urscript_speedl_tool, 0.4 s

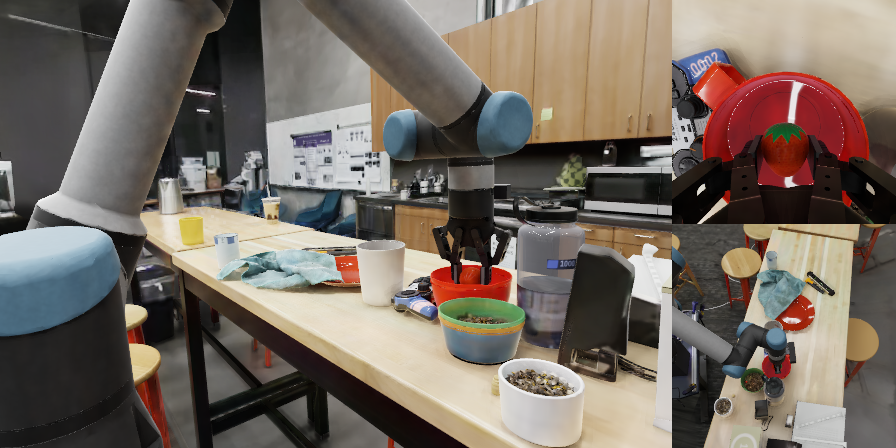R 229 213 702, 0 100 0, 79 0 -62, 38. Camera 291, -1 15 99, 100 5 0

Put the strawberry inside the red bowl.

speedl(in_tool([0.000, 0.000, 0.040, 0.00, 0.00, 0.00]), a=5)
rq_move(255)
